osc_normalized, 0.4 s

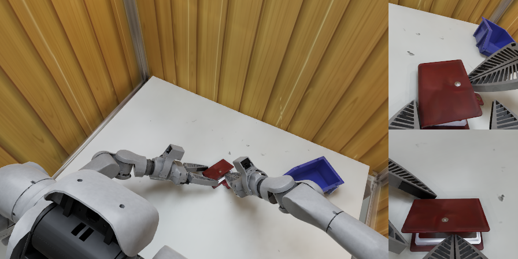R 442 -43 38, 27 55 -79, 90 -44 1, 0. L 413 20 38, 52 -71 -47, -55 -70 46, 92. Camera -6 -150 974, 50 29 -81, 50 -87 0

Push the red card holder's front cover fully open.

[0.045, 0.096, 0.094, 0.000, 0.000, 0.000, 1.00, -0.221, 0.138, 0.074, 0.228, -0.061, 0.090, -0.57]
